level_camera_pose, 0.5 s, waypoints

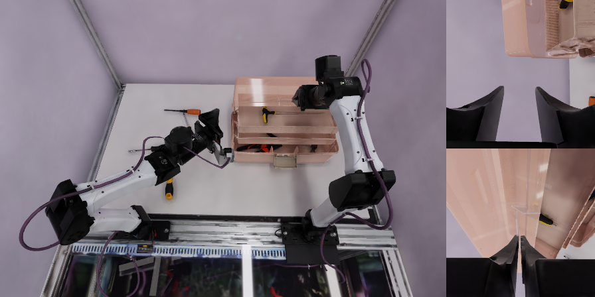R 246 634 582, 1 80 60, -2 60 -80, 4. L -27 633 506, 72 9 69, -6 100 -7, 45. Camera 944, -1 85 52, 100 1 0
R561658395501580560498560420004 L493658376572509569494600493045

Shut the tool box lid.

R561672380502574567498567426000 L494662376572513568491599491046
